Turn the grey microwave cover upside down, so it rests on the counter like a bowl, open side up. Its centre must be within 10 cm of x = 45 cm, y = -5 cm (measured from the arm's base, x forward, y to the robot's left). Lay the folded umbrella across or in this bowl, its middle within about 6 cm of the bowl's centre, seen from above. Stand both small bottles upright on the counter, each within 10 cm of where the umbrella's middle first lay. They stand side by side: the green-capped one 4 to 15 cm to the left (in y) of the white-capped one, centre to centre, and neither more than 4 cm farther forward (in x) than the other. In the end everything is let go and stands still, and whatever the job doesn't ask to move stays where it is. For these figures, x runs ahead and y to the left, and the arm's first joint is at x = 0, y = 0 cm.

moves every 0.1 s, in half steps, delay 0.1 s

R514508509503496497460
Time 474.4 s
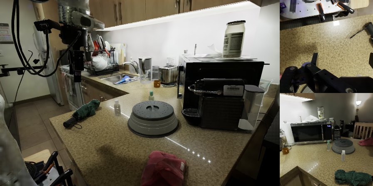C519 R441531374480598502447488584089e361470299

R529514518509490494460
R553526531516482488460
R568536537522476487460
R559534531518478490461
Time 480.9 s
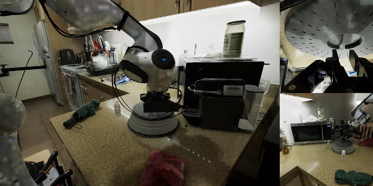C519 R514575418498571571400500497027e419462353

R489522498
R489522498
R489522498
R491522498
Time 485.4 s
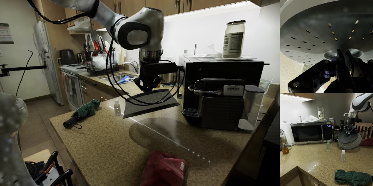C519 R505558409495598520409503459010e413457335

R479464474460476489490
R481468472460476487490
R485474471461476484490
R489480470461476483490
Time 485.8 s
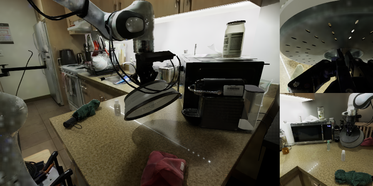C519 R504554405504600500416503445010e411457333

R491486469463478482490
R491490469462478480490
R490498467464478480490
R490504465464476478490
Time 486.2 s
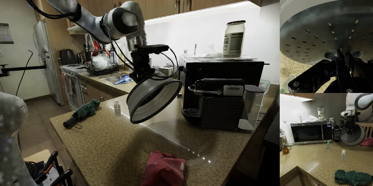C519 R505552402519597484426503433010e410456332

R489512463466478477490
R491516463467478475490
R494520465469478474490
R496524466473476472490
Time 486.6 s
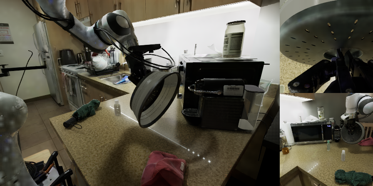C519 R506553399537588471437501423010e409456331

R498530467474476469490
R500536467476476469490
R502542467478476468490
R504544466480478468490
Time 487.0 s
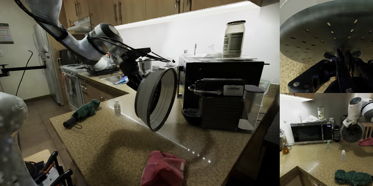C519 R507557397557575467450500413010e407456330

R504548466481478465490
R504548466483478465490
R505552468483478463490
R505556470485478462490
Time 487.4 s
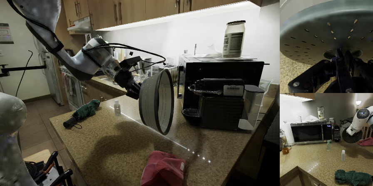C519 R508563394576559472464501407010e407456331

R508560473484478461490
R511562477486478460490
R513554478488480458490
R516544480489482455490
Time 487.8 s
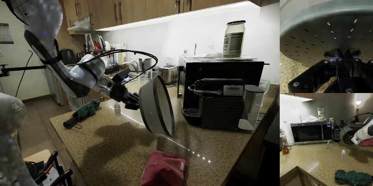C519 R507572393589542483480501402010e408456336

R508536482491490463490
R499534486494498473490
R491528490495504481490
R488522493496506484490
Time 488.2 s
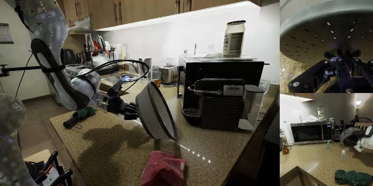C519 R505578392595530488487501401010e409458345

R484526492498506490490
R485524489496506493490
R486526485497508495490
R488526482497510495490
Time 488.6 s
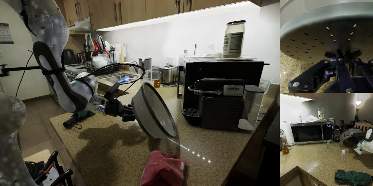C519 R503579394596527490489501401010e409459349

R488528482499510496490
R488528482497510497490
R487530480497510495490
R489528480497510495490
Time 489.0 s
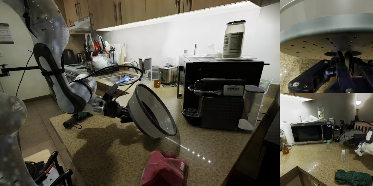C519 R501581395596527490489501401010e409459352

R493524479497510495490
R497518478497510497490
R501514477497510497490
R503512477497512497490
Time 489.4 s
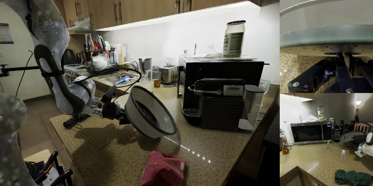C519 R500583395596527490490501401011e408460354

R503512477497512497490
R505510476497512497490
R505508478497510495490
R508504484499506496490
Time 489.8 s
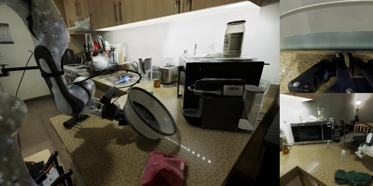C519 R499584393596526487487500401010e409460355

R508500492
R507498496
R506496499
R502496501
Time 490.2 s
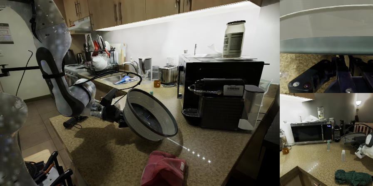C519 R500585391596525485485500401010e409461357

R501494504
R499494506
R499494506
R499494506
R499496504
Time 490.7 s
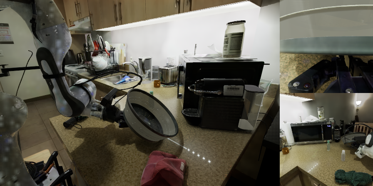C519 R500585391596525485485500401010e409461357

R499496502
R499496502
R500496502
R500496500
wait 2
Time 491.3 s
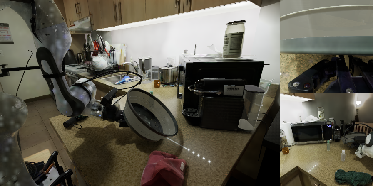C519 R500585392596525485485501401010e409461357

hold
hold
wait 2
R500500498498500500521
R500500498498500500521
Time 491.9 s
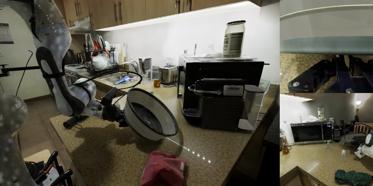C519 R500584392596525486485501401011e409461357

R500500500498500500520
R500500500498500500511
hold
hold
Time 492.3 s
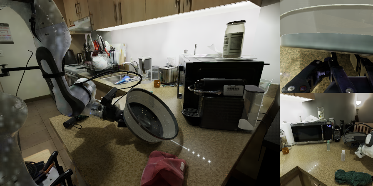C519 R500584392596525486485501401031e409461357

hold
hold
hold
hold
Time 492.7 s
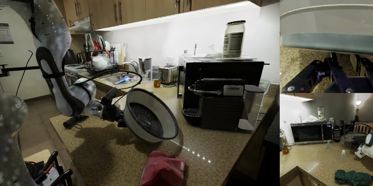C519 R500584392596525486485500401031e409461357

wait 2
R484522502502500508500
R468546503502500518500
R448562506504502524500
R434570507505502528500
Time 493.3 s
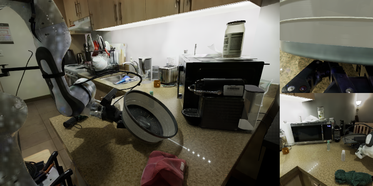C519 R497589393594531487486500401031e409461357

R440558506503502522500
R430540508501502514500
R418524509500504508500
R406516512
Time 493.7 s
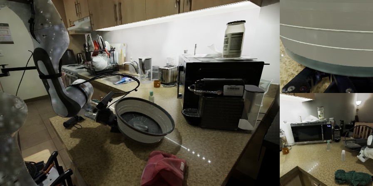C519 R488596394590540487486500401031e407461357

R397504516502502510500
R396494512501502512500
R398484510502502516500
R397452508505502528500
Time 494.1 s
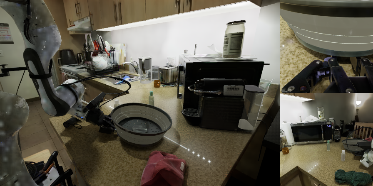C519 R473597397588546487485500401031e404459352

R393424507507502539500
R409426522515514538540
R424438534524524531540
R434462544526534525540
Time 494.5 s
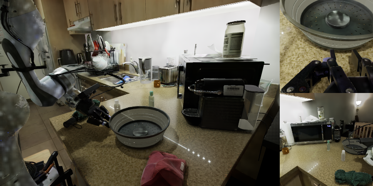C519 R461587401578561485479503402044e401456338

R441482553524540521540
R445492562523542519536
R449494570521544518527
R451496571520546516518
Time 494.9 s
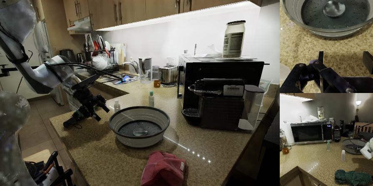C519 R453583408566573481460513409080e401455332

R451498571520550514509
R451500569519552512500
R448500568517552512500
R448502568517552512500
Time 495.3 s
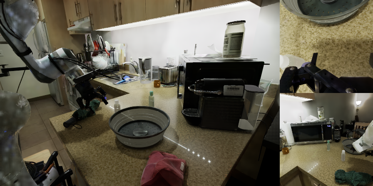C519 R447580417553582478440518422089e400456336

R446500568517554512500
R446500568517554512500
R446500568517554512500
R444502569515554513500
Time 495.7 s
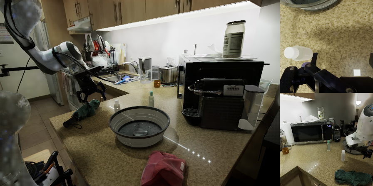C519 R441577427540589478422521441089e400456340

R444502569516554515500
R442504569516554515500
R442504569516554515500
R440504570516552515500
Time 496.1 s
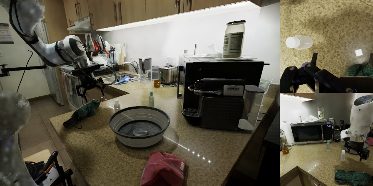C519 R435574436527594482409519463089e400456343

R441506572516552517500
R441506574516552517500
R442508575517552519500
R444510575516550517500
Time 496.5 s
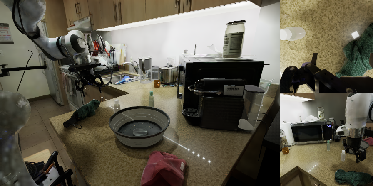C519 R429571445515598488402513486089e400457345

R448514568514546515500
R454518558511540512500
R463522544506530509500
R468524536504526507500
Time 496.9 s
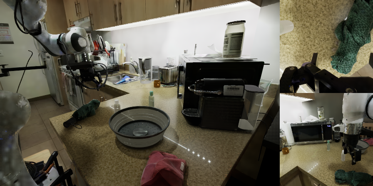C519 R424569452507600495400507504089e400457346

R469524534502524508500
R469522534502522508500
R469522534502522508500
R469524532501520506500
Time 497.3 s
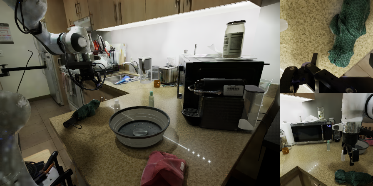C519 R423568455504600498401504512089e400457347

R469524532501520506500
R469526532501520506500
R473526527499516506500
R476528520497514505500
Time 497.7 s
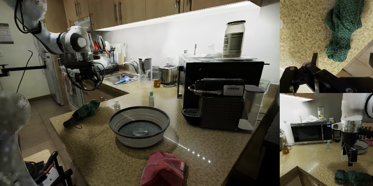C519 R421567458502600501401502517089e400457347

R479528517497512505500
R479530515495510503500
R481530515495510503500
R481530515495508503500
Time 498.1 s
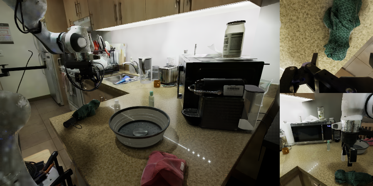C519 R420567458501600501402501519089e400457348

R483526514495506503500
R488520511
R496510507
hold
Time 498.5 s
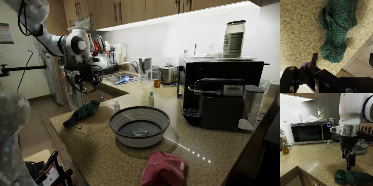C519 R418571460500600499402500522089e400458351

R501494498
R501492496
R501494494
R500496492
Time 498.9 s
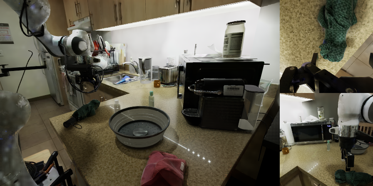C519 R418571461500600499402500522089e400459352

R500496492
R500496492
R500496492
R500496492
R500498490
R500500490
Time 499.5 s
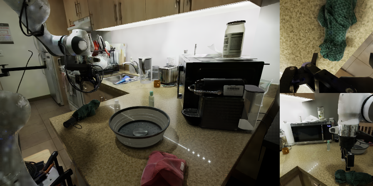C519 R418570461500600499402500522089e400458352

R500502492
R501502494
hold
hold
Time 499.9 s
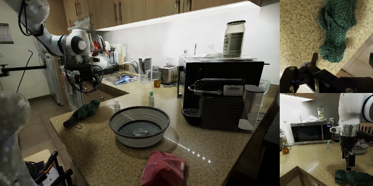C519 R418571460499600499402500522089e400458351

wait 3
R501516498
R502530491
R505558486501500498500
R507578488
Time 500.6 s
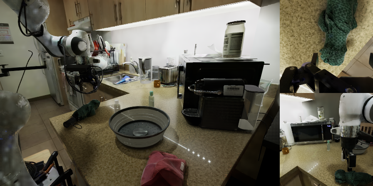C519 R418573458499600498402500522089e400458352

R507596494
R507606503
R507586511
R504578516
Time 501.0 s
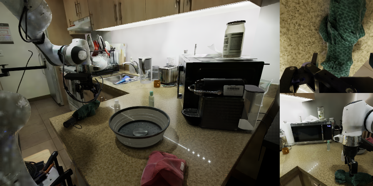C519 R419586455500600498403501523089e400459355

R502572518
R502560518
R500552518
R500536518504498501460
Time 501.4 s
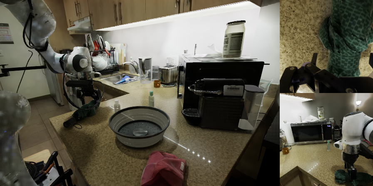C519 R419594455501600498403501523089e400461359

R500524518504498501460
R500516516504496501460
R500512516504496501460
R500512516504496501460
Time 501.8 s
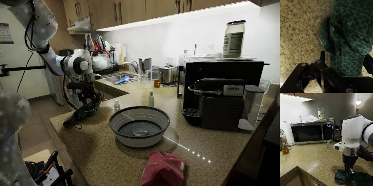C519 R419595455500600498403501523057e400462361

R500512516504496499460
R499514515502498500460
R499514513502498500460
R499514513502498500460
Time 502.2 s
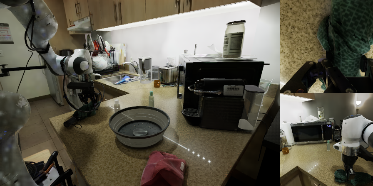C519 R419595456500600499403500523049e400462361

R500512510
R500512508
R499512506
R499512506
